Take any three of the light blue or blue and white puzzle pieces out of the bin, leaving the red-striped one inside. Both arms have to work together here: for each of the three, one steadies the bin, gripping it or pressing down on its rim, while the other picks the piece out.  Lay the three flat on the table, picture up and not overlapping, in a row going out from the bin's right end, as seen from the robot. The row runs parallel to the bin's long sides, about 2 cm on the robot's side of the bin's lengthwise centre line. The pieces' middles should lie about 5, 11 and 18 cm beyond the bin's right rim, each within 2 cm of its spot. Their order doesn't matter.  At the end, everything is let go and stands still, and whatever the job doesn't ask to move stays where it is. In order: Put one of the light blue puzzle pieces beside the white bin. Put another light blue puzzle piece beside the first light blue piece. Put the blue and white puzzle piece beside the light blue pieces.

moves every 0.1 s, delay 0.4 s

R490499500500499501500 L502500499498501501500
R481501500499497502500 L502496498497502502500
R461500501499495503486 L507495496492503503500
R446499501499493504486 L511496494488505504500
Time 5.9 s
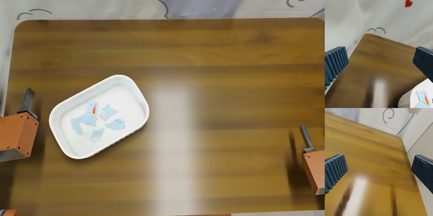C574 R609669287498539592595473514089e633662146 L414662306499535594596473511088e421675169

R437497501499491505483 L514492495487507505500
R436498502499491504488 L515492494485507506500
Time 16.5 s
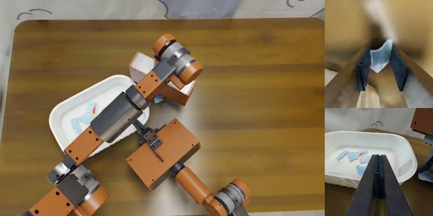C574 R486674291440532573577500564000e579674180 L505691313501600499587499451025e457639256

hold
hold
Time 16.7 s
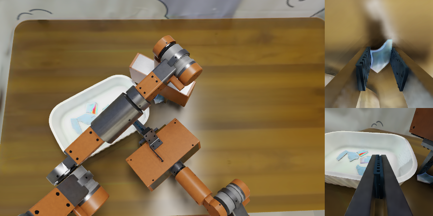C574 R486674291440532573577500564000e579674180 L505691313500600500587500450034e456639257

hold
hold
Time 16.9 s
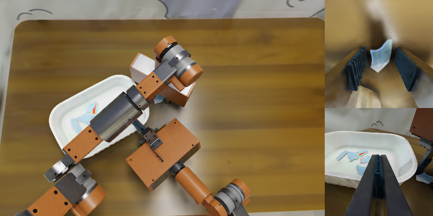C574 R486674291440532573577500564000e579674180 L505691313499600500587501450038e456639257

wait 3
L500494500
L500488500
L500472501500497500508
L500459501500495500508
L496456499501492500512
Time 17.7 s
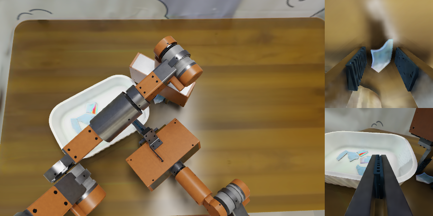C574 R486674291440532573577500564000e579674180 L505691313499600500587501450038e456638257

L491459496501488500508
L482475489500484499509e491505500
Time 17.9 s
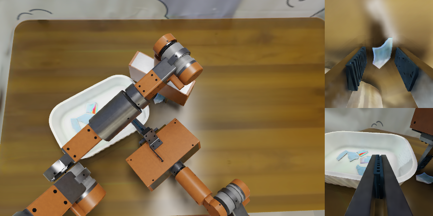C574 R486674291440532573577500564000e579674180 L504684313499600499588501453044e457636259

L473489484500480499506e485517494
L466498481500478500508
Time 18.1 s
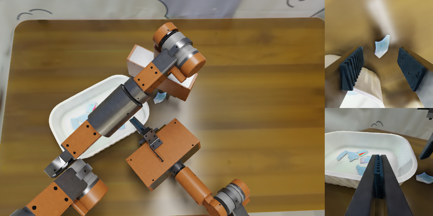C574 R486674291440532573577500564000e579674180 L503676313499600500590501457050e457634259

L467501479500478500505
L467508479500478500506
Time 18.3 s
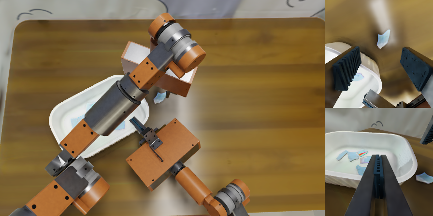C574 R486674291440532573577500564000e579674180 L501669311500600501595500468056e456635259

L468512480500477500500
L470525480499477500500
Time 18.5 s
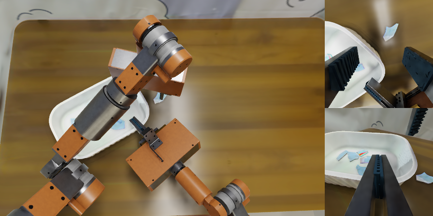C574 R486674291440532573577500564000e579674180 L492668306500600500599500488063e453640256

L473535482500478499500
L477537484500483500500
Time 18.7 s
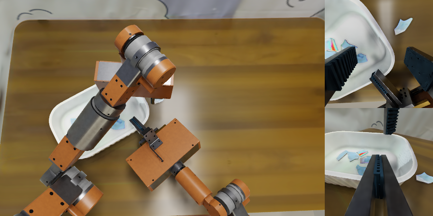C574 R486674291440532573577500564000e579674180 L487669302500600500600500501066e452645253

L481534486499487500500
L488523491499492500500
